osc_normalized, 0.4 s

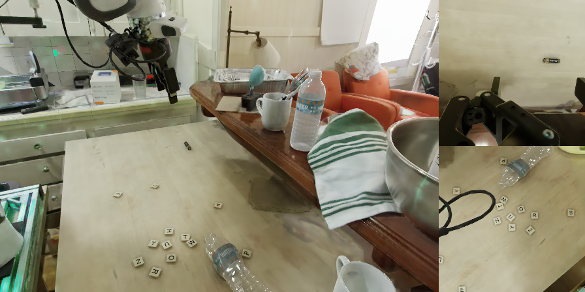R 466 113 258, 22 17 -96, -11 98 15, 85. Camera 280 -588 474, 40 79 -46, 90 -43 3

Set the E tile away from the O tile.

[-0.430, -0.122, -0.398, -0.113, 0.094, 0.439, 0.07]
